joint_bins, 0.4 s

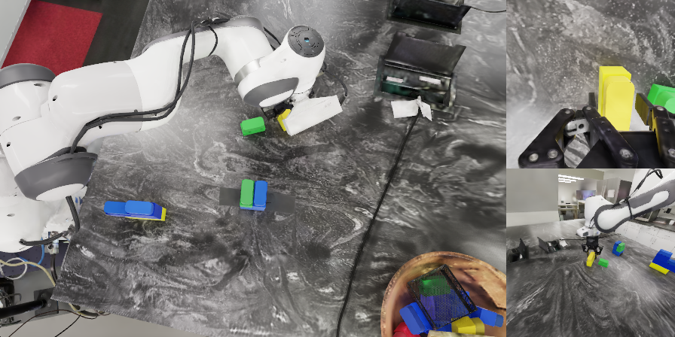R joints 0 24 12 -95 -5 116 -94, 649 116 37, -3 0 -100, -96 -26 3, 53. Camera 496 -231 961, 4 22 -97, 98 -20 0

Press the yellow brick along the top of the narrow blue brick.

128 127 128 127 128 129 129 38
